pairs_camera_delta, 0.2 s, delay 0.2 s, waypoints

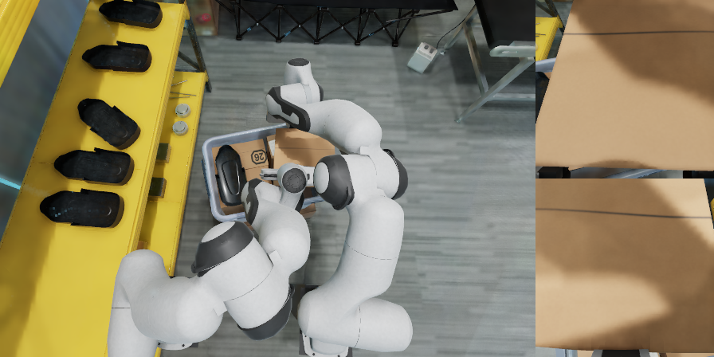R 95 -204 1156, -1 60 80, -100 -2 0, 0. L 76 -21 1098, 0 -10 100, 100 2 0, 70. Camera 1120, 0 -33 -94

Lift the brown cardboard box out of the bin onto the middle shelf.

R: position x=+17 y=-26 z=-83 rotation rx=-4.1 ry=+4.2 rz=+13.5 | L: position x=-24 y=-57 z=-81 rotation rx=+5.7 ry=+5.8 rz=+13.2 grip=+1
